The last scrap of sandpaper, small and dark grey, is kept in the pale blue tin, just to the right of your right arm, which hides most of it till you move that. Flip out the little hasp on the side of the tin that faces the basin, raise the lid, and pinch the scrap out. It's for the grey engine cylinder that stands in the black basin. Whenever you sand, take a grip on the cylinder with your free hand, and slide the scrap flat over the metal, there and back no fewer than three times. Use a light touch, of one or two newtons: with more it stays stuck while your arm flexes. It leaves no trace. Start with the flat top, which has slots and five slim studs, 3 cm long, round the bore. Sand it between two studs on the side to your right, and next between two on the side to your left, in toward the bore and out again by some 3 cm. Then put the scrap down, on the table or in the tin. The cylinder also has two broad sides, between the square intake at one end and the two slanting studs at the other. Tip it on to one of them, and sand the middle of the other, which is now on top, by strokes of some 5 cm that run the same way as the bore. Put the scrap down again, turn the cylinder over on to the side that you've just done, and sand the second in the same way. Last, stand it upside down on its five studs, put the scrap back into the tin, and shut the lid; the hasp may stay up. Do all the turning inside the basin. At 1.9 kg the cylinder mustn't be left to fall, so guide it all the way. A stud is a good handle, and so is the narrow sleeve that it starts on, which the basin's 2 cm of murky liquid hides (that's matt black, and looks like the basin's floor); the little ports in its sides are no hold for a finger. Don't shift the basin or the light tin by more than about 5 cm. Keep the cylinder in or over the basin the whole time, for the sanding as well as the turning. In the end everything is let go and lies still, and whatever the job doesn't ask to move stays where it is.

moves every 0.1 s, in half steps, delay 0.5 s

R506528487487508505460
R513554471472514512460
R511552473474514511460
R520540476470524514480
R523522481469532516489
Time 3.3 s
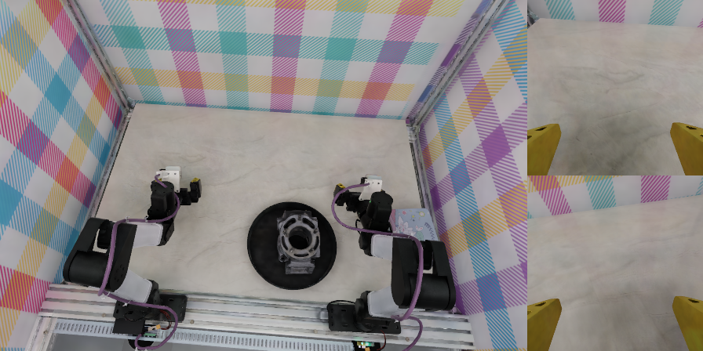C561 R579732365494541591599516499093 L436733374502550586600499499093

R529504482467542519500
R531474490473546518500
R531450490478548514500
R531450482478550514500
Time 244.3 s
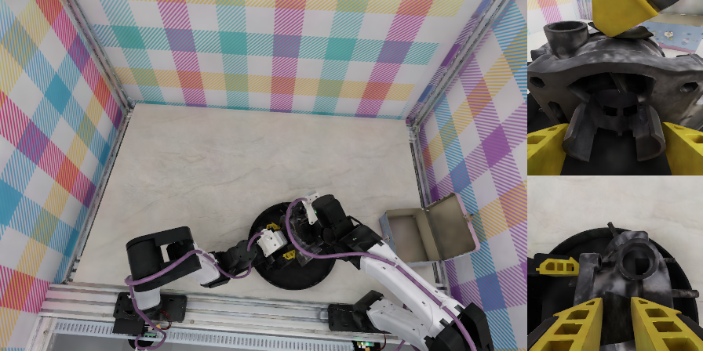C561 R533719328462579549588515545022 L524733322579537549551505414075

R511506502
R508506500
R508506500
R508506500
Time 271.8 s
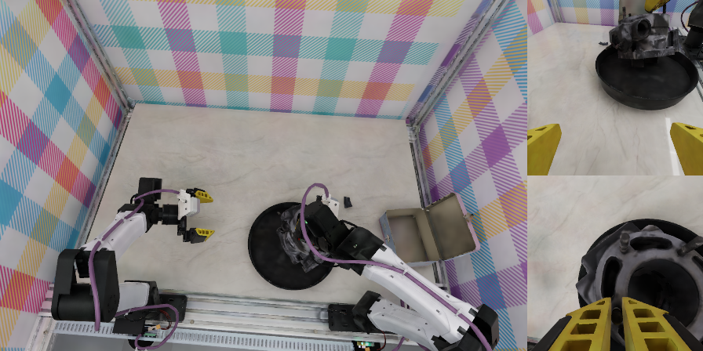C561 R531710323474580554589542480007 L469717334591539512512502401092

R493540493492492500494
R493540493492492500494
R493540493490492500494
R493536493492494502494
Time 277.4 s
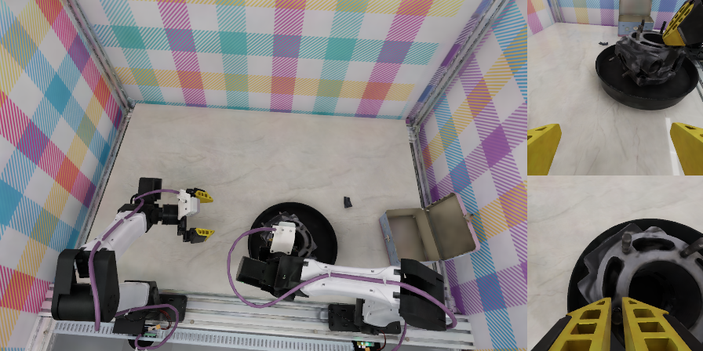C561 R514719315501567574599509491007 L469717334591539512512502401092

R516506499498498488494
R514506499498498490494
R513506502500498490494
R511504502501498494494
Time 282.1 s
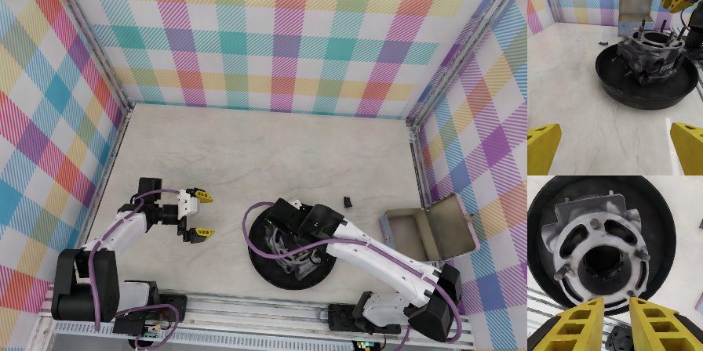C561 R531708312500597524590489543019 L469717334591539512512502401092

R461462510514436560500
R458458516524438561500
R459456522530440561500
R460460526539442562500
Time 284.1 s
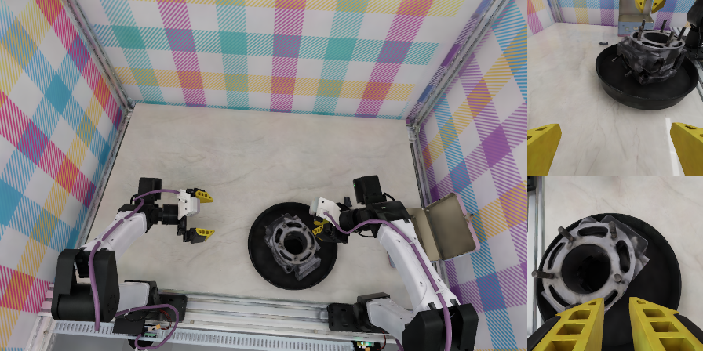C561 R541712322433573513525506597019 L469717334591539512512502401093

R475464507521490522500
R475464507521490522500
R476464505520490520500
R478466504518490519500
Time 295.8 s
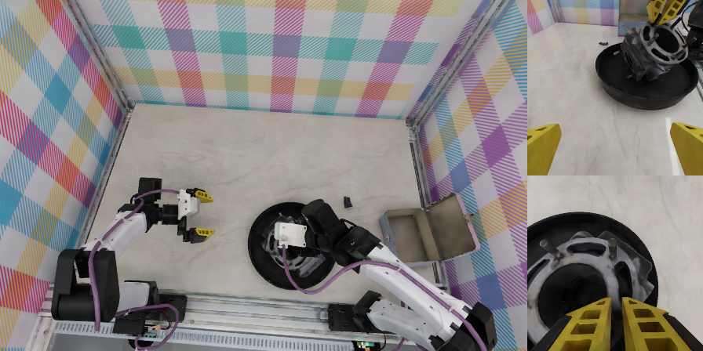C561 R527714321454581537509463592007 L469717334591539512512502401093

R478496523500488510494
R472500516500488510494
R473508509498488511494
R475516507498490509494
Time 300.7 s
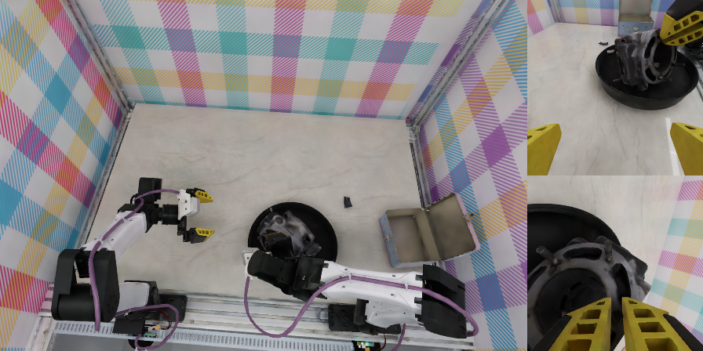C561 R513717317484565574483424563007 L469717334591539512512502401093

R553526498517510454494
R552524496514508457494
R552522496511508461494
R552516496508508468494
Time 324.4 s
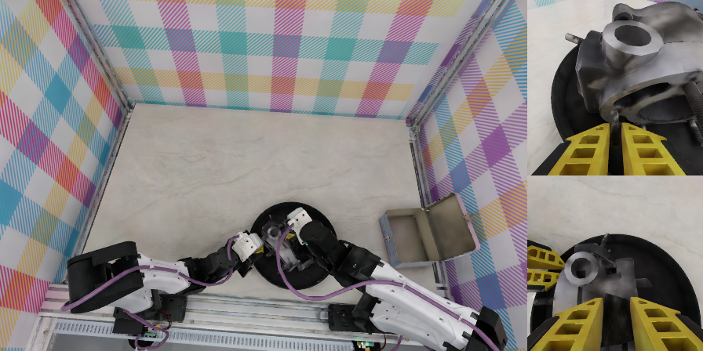C561 R526715320460570559580496559021 L504733318567550554562503421008

R501518494496496501500
R499512496494498503500
R491514483491502506500
R481518473487506507500
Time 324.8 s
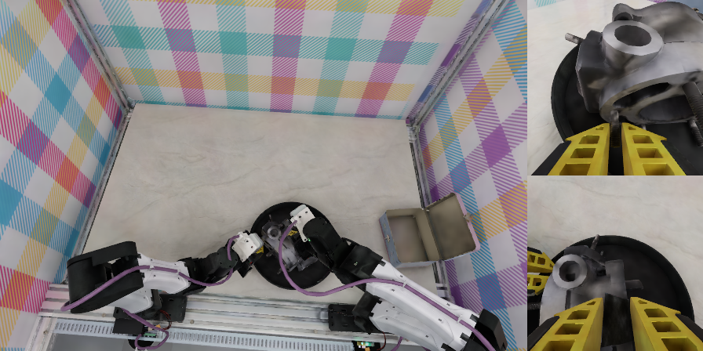C561 R528715322460569560581496558021 L504733318567550554562503421008

R468520463487506505500
R464520462490506502500
R465522466491508498500
R466516470495508497500
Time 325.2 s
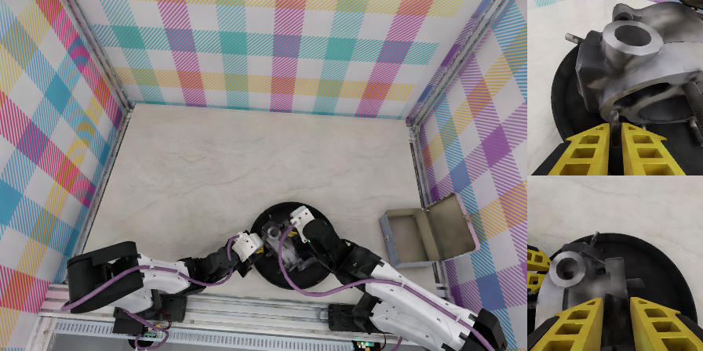C561 R528717321461570560581496558021 L504733318567550554562503421008

R469508477502500489500
R467506476505486485500
R483506487505480483500
R504504501505478483500
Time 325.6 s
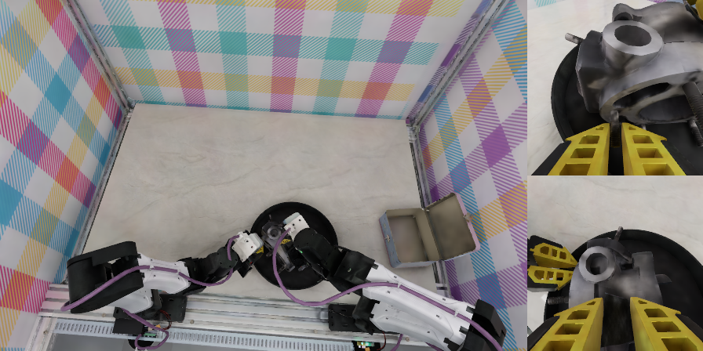C561 R522718315457570557581502559021 L504733318567550554562503421008

R521502516501482485500
R536502526498486490500
R549500531498490492500
R550504525497488493500
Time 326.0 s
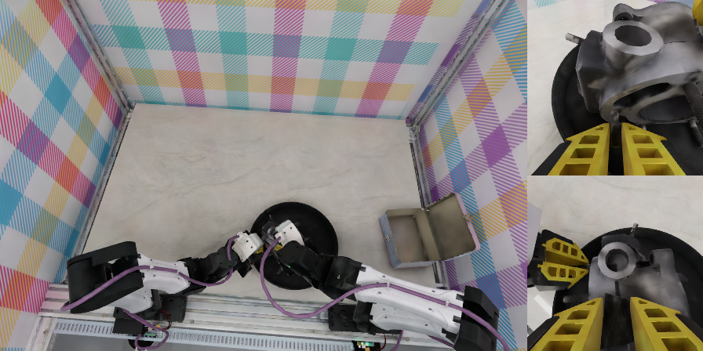C561 R518719312461570560581495558021 L503733318567550555562503421008

R542510514490494500500
R534516508483504507500
R508520488482506512500
R486520472482506512500
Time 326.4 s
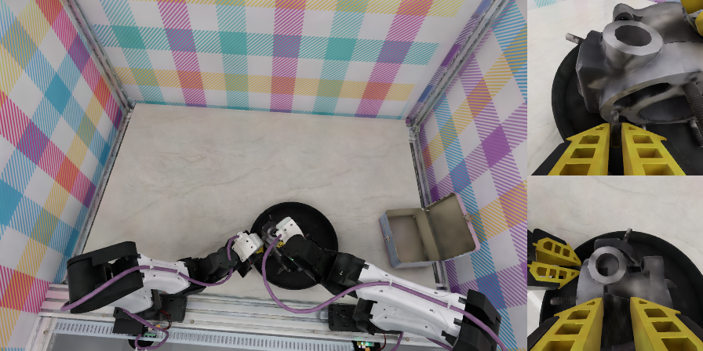C561 R521718316461570560579491561021 L503733318567550555562503421008

R468520459483504509500
R459520455487502505500
R461520459491504498500
R465518466493508495500
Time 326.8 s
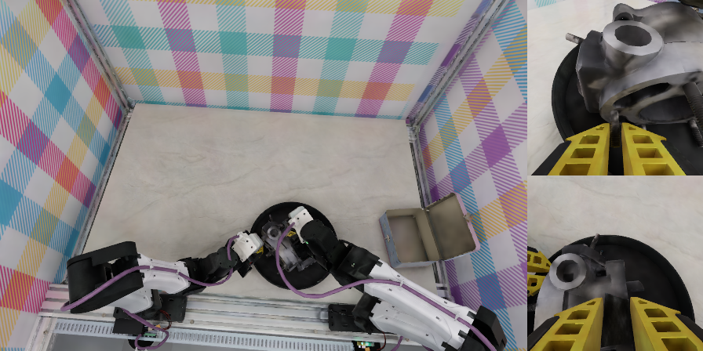C561 R528717322462569562582494557021 L503733318567550555562503421008

R471510475502500489500
R471506475505488483500
R490506490504482481500
R507504505504480481500
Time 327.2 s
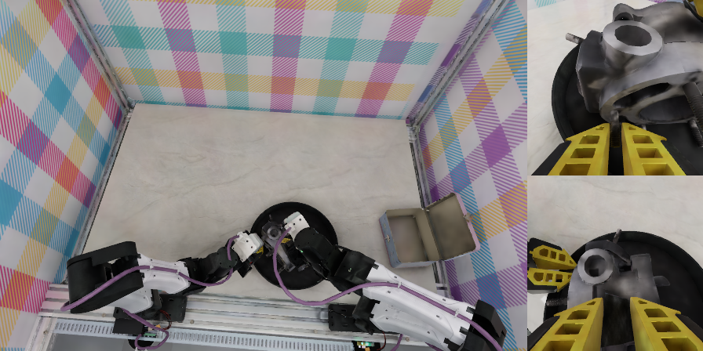C561 R521718316457570557581502559021 L503733318567550555562503421008

R529502521503484485500
R543502530500488488500
R553502532500492490500
R551506523496488491500
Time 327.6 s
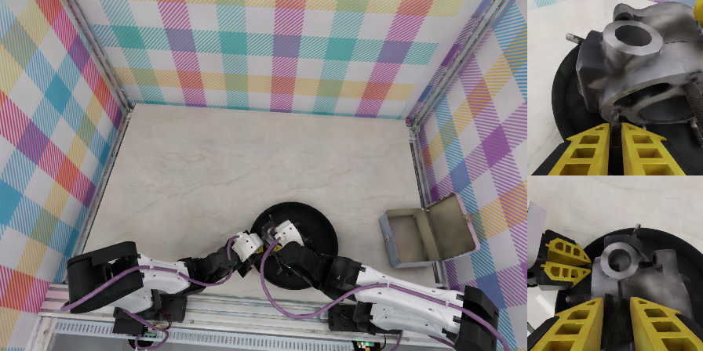C561 R517719312460570559581496559021 L503733318567550555562503421008

R541512512490494500500
R536516507483504507500
R510520488480506510500
R486520472480506510500
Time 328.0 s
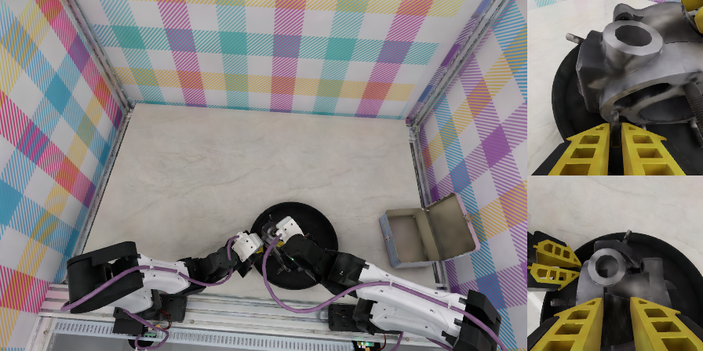C561 R521718316461569561579492561021 L503733318567550555562503421008

R470522459483504507500
R460524453486502503500
R463524458489504496500
R467522466493508493500
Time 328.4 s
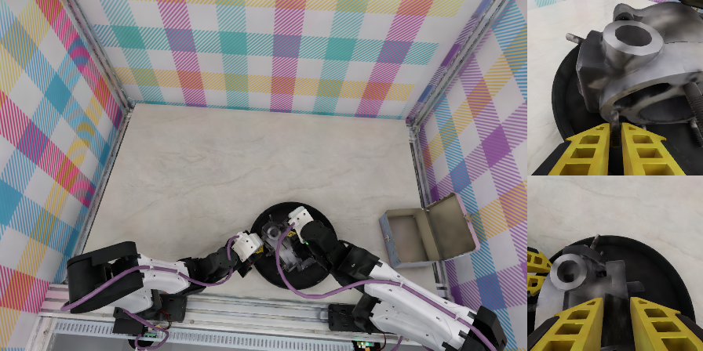C561 R527717322462569562582494557021 L503733318567550555562503421008

R473512475502500487500
R473506477507488482500
R492506489504482481500
R511504506504480481500
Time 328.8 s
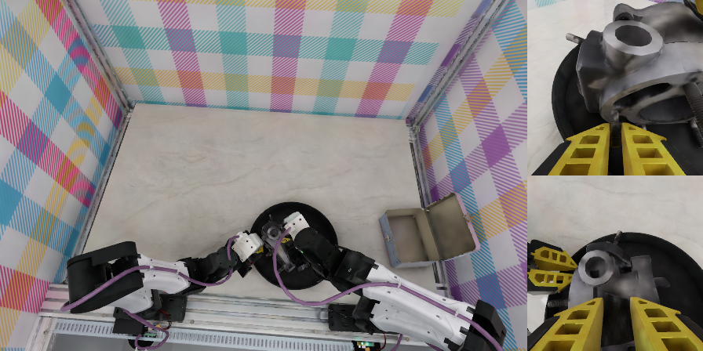C561 R521718316457569558581502558021 L503733318567550555562503421008

R529502521503484483500
R542502528500488488500
R553502532500492490500
R552504525496488491500
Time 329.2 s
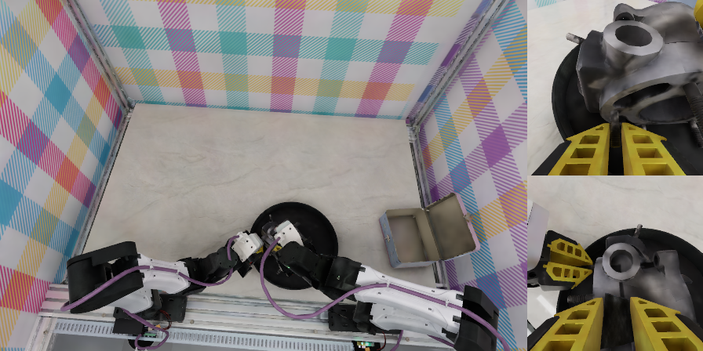C561 R517719312460570559581496559021 L503733318567550555562503421008

R543512514489494498500
R534516508483502505500
R509522486480506510500
R488522470480506510500
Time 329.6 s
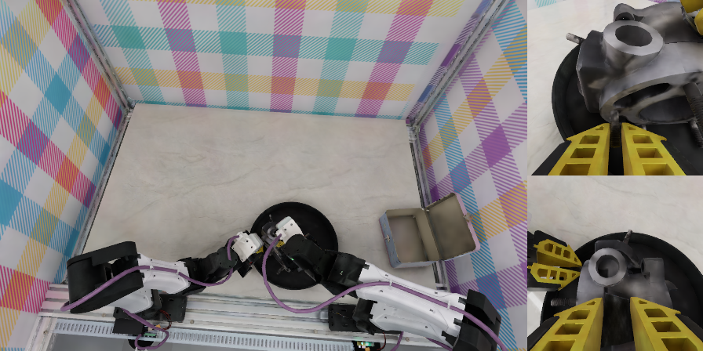C561 R521718316461569561579492561021 L503733318567550555562503421008

R471524457483504507500
R462524450486502503500
R465526456489504496500
R470526463493508493500
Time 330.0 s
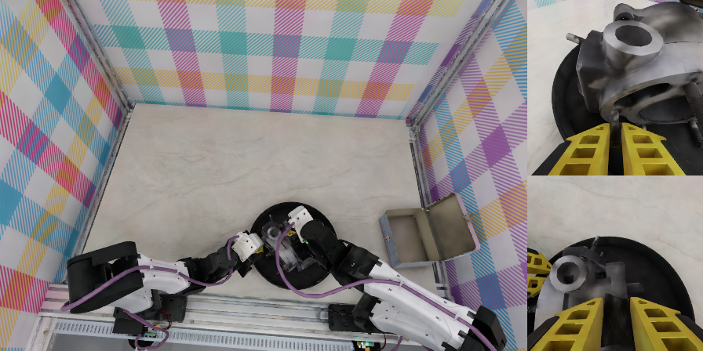C561 R527716322461568562582494557021 L503733318567550555562503421008

R477518474499500486500
R480508481508492480500
R495506495506484478500
R509506504504482481500
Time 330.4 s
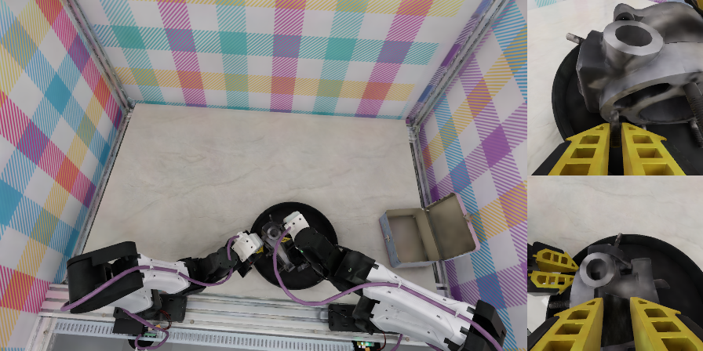C561 R521717316456569558581502559021 L503733318567550555562503421008

R516504507503484483500
R520504510501488485500
R525504512500492488500
R525504512498494490500
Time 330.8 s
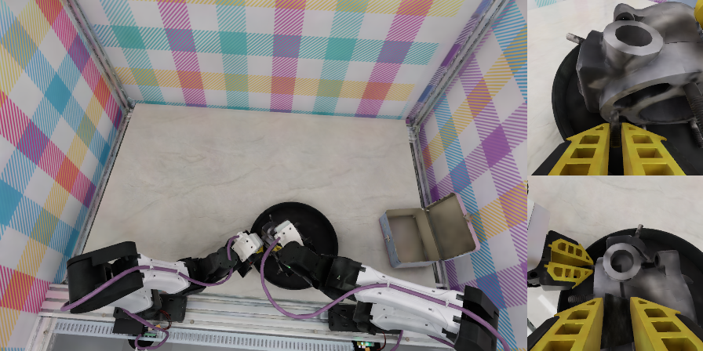C561 R517719312459570559581497559021 L503733318567550555562503421008

R524506508497494493500
R523508502497492493500
R523508502495492493500
R518512497495492493500
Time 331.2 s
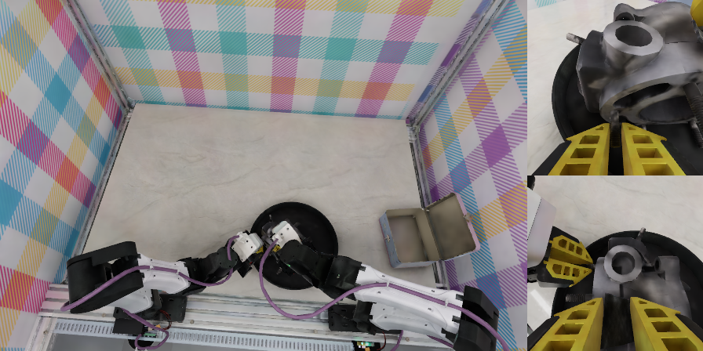C561 R518719313459570559577492563021 L503733318567550555562503421008

R515518493492492491500
R510518488492490491500
R510518490492492491500
R512518489494494491500
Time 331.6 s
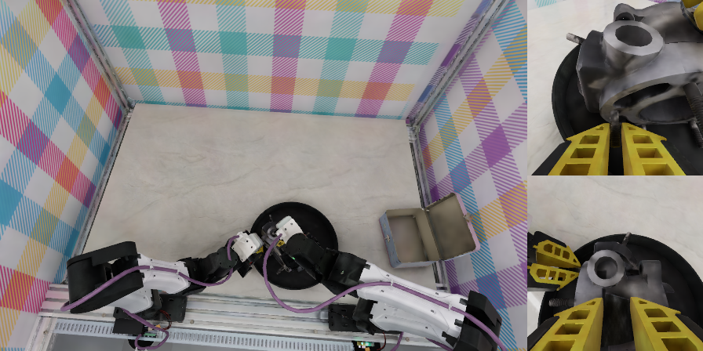C561 R520718316460569560578491562021 L503733318567550555562503421008

R512518489494494491500
R510516490495496493500
R507512493495496495500
R506506497
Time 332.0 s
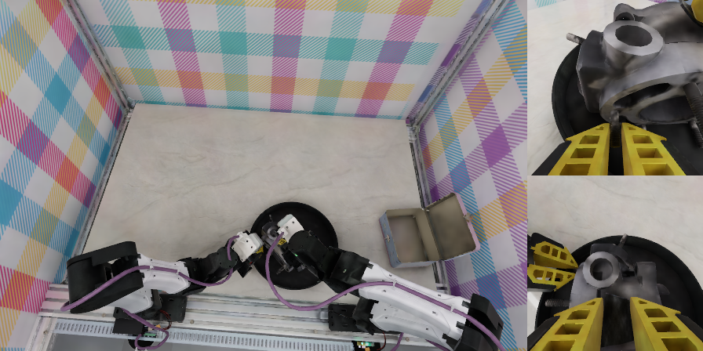C561 R521717317459569560577491563021 L503733318567550555562503421008

R504506497
R504506497
R504506497
R504506497
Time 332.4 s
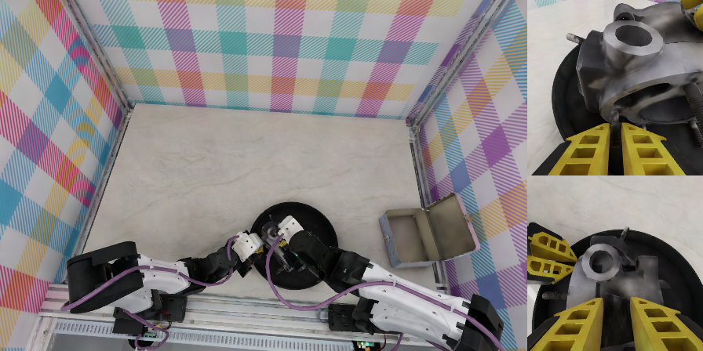C561 R522719316460571558576490565021 L503733318567550555562503421008

R504504497
R504504497
R504504497
R504504497
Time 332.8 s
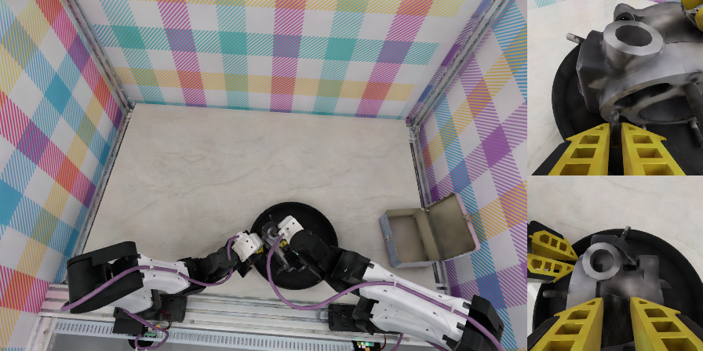C561 R522719316459571557575490566021 L503733318567550555562503421008

R504504497
R502504498
R504500497494506503500
R504496497491510508500
R504486499492508510500
R503474504494502509500
R506472509498502509500
R505468515502504508500
R504466520504506509500
R501462524506506509500
R501460526508506511500
R502458530510508510500
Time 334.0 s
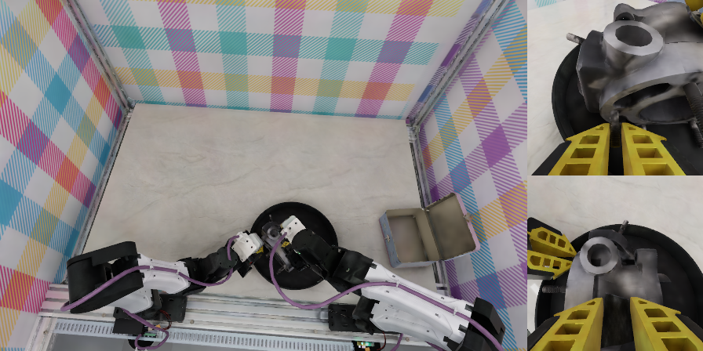C561 R523719315459573555576494564021 L503733318567550555562503421008

R497458529512506510500
R490458524512504510500
R488458523512504510500
R488458523512504510500
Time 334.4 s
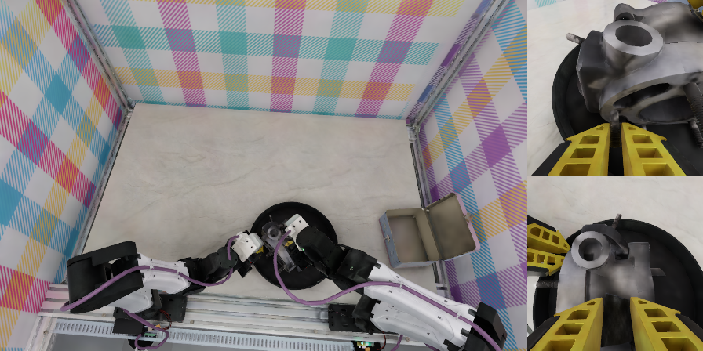C561 R526719315460574554577496563021 L503733318567550555562503421008

R488458523512504510500
R488458523512504510500
R488460523512504510500
R487466519510504508500
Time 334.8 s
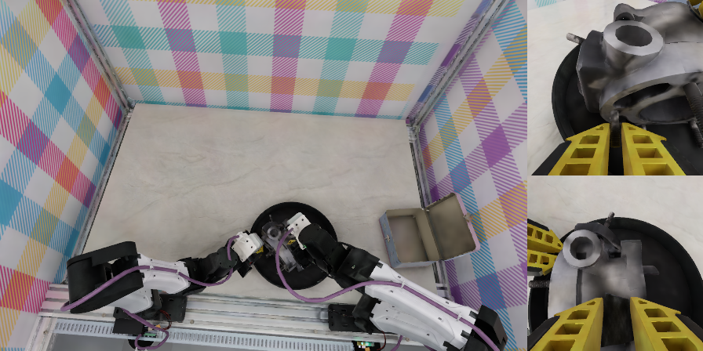C561 R527719316461575554578496562021 L503733318567550555562503421008

R491478514507502507500
R492484512507502505500
R493490507505500505500
R495494505
R496496503
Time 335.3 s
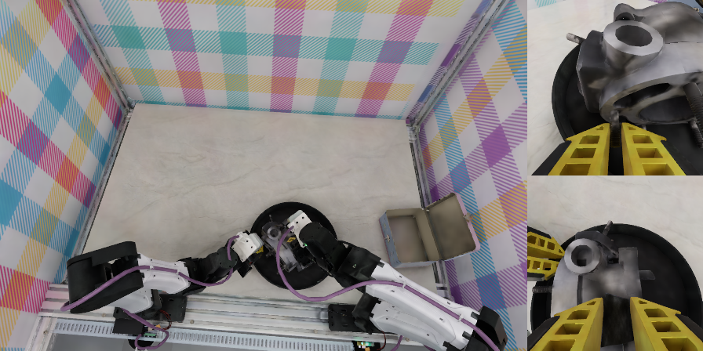C561 R527717317461573556579496561021 L503733318567550555562503421008

hold
hold
R500502498
R500504498
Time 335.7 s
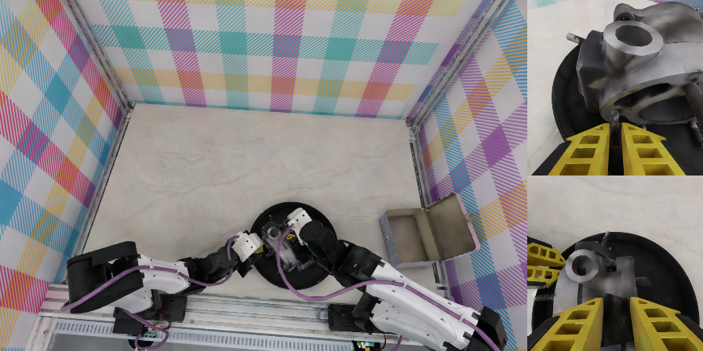C561 R526715319460571558580496560021 L503733318567550555562503421008

R499504496
R501504496
R501504496
R501504496
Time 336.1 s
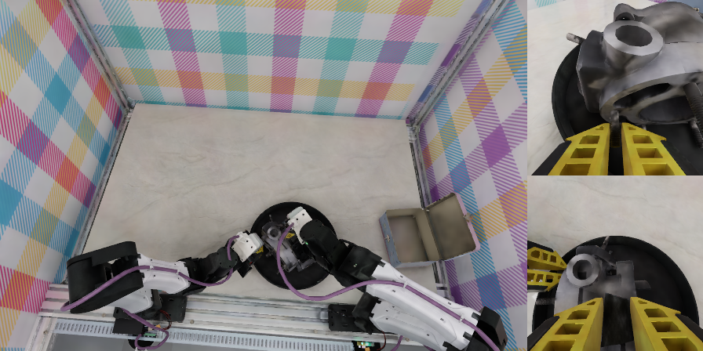C561 R526714319459570559580496560021 L503733318567550555562503421008

R499508496
R502508498
R502506502
R503504507500496500500
R508512509498498500500
R509520506498498498500
R504520501
R500518498498496500500
R497520496
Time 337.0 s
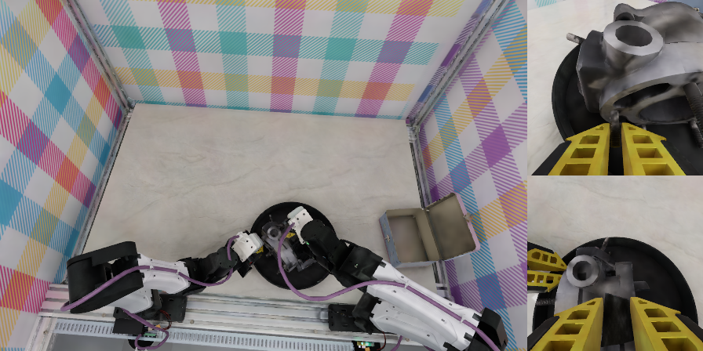C561 R526713320459569559580496560021 L503733318567550555562503421008

R499526496498498498500
R501524496494500501500
R501518496494502503500
R493524485489508504500
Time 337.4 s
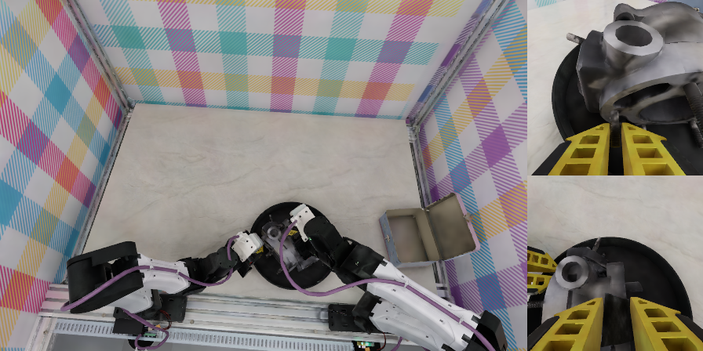C561 R527714321459569560580496560021 L503733318567550555562503421008

R484530471485512505500
R472530461486510503500
R466532460487510498500
R468532463491510496500
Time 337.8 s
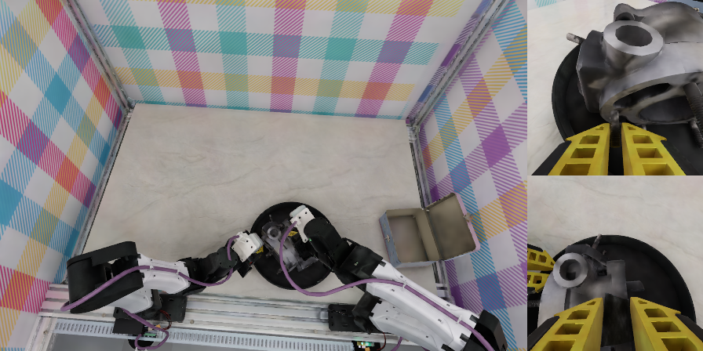C561 R528716321459569559580496560021 L503733318567550555562503421008

R469526467495512495500
R473516475504504489500
R476510482509494482500
R491508494507488482500
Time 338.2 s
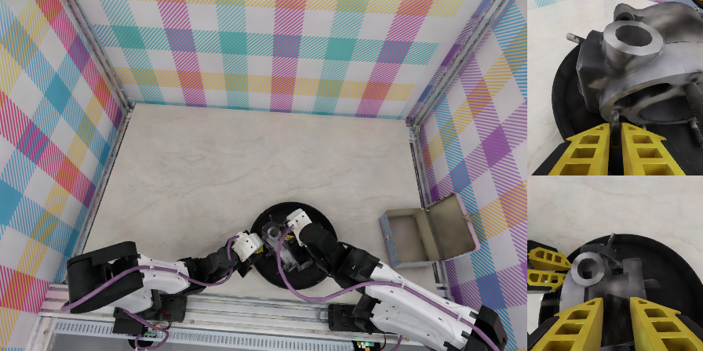C561 R523716317456569557580501560021 L503733318567550555562503421008

R507506505505484483500
R526506517504486487500
R540504527502490489500
R551504531500494492500
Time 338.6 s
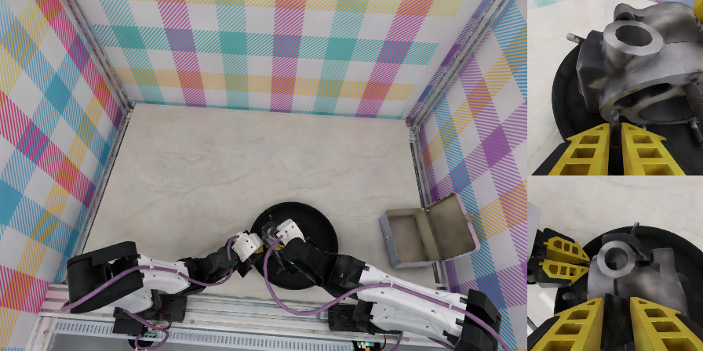C561 R518719312459571558580498559021 L503733318567550555562503421008

R549510523497492493500
R542516514490500500500
R534520508483508507500
R508524486482510510500
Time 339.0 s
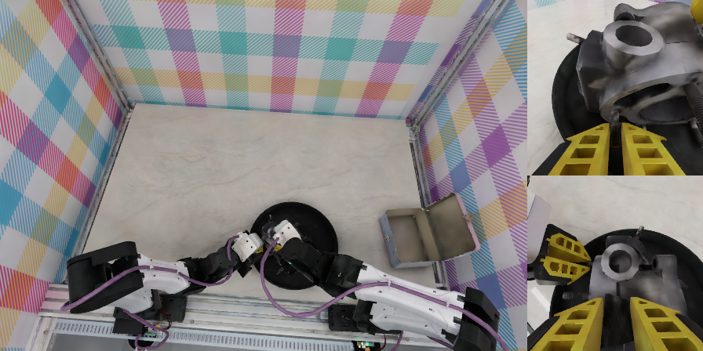C561 R519719314460571558577492563021 L503733318567550555562503421008

R486526470482512512500
R469526457483508507500
R463528454486506503500
R468530459491510498500
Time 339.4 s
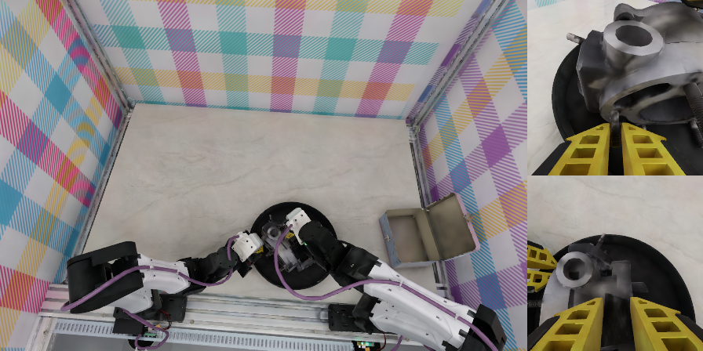C561 R527716321461569561579492560021 L503733318567550555562503421008

R468528463493512495500
R474520472502504487500
R478512482508496480500
R495508497508490480500
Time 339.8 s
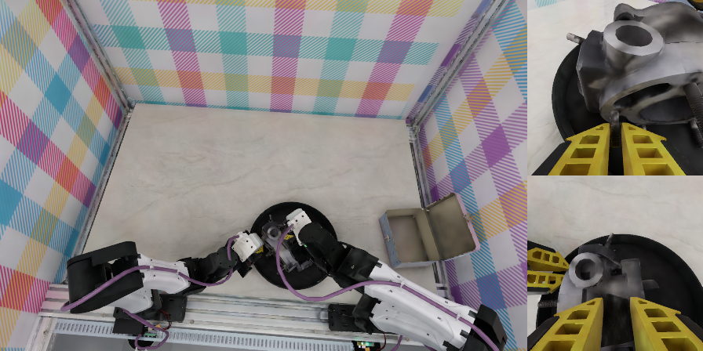C561 R523717318457569558580501559021 L503733318567550555562503421008

R512508508506484480500
R533506522505488485500
R545504530502492487500
R552504529500494492500
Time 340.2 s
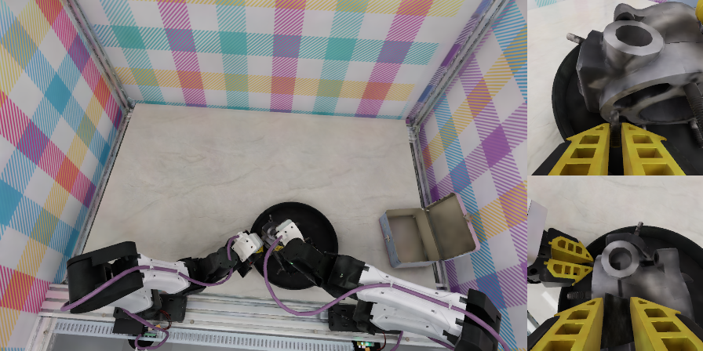C561 R518719312458571557580499560021 L503733318567550555562503421008

R549510521497492493500
R543518512490500500500
R536522507483508507500
R509526486482510510500
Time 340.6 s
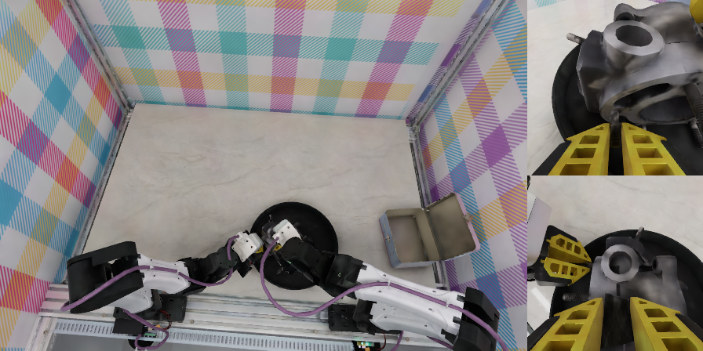C561 R519719314459571558577492563021 L503733318567550555562503421008

R488526472482512510500
R469526457483508507500
R463528454486508503500
R466530460489510496500
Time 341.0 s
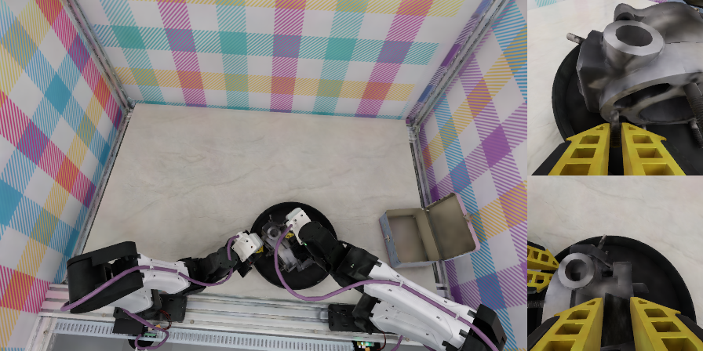C561 R526716321460569561579493560021 L503733318567550555562503421008

R469526465493512493500
R475516474502504487500
R475510478507492482500
R495508493508486480500
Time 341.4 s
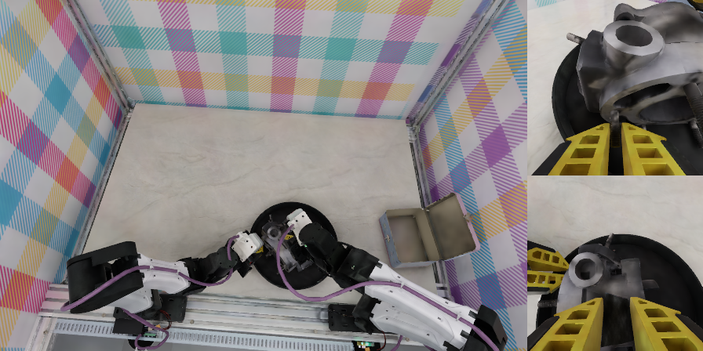C561 R523717318457569558580501559021 L503733318567550555562503421008

R514508508508484480500
R530506521505488485500
R544504528502492487500
R550504529500496492500
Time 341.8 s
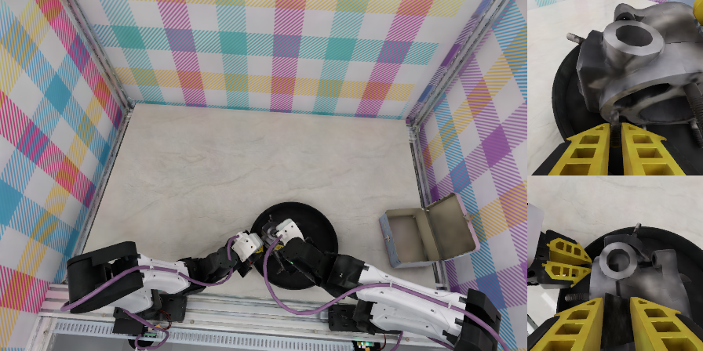C561 R518719312458571557580499560021 L503733318567550555562503421008

R551510521497492493500
R543518512489500498500
R536522507483508507500
R509526486480510510500
